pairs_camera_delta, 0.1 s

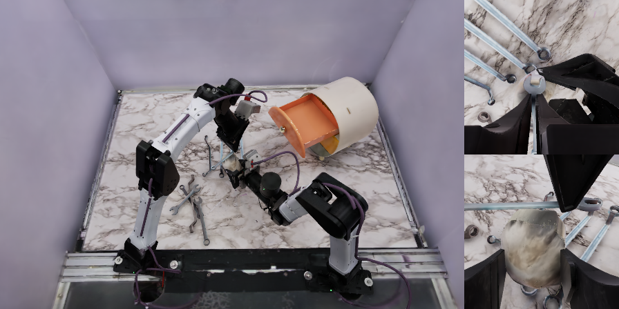R 6 39 981, -64 -63 43, 76 -56 31, 54. L 11 -25 959, 41 45 79, 68 43 -60, 8. Camera 954, -3 -52 -85

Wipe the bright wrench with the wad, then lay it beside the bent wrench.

R: position x=+5 y=+2 z=-3 rotation rx=+0.6 ry=-0.2 rz=+0.0 grip=-5 | L: grip=-8
